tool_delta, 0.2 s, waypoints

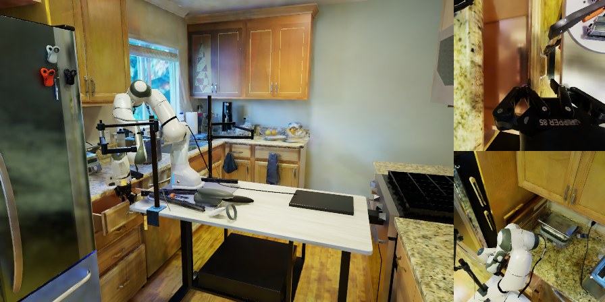R -569 636 1597, -5 92 39, 91 20 -35, 50. Camera 578, 0 20 98, 100 0 0

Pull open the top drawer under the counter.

R502495491500500500501
